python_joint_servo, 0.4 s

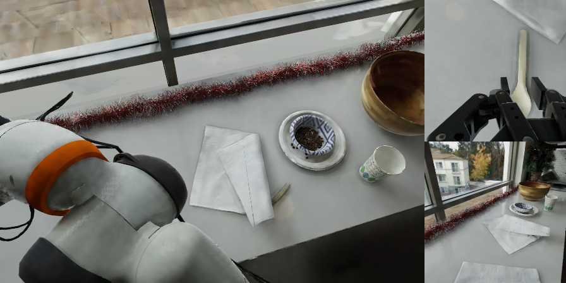R joints 40 52 20 -68 -24 92 -12, 422 496 77, -10 -40 -91, -97 24 0, 33. Camera 144 92 826, 45 -2 -89, -5 -100 1
arm.servo_j([0.705, 0.902, 0.349, -1.182, -0.423, 1.614, -0.211])
arm.gripper.move(0.033)

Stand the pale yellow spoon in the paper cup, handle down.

arm.servo_j([0.737, 0.948, 0.350, -1.101, -0.402, 1.558, -0.148])
arm.gripper.move(0.032)
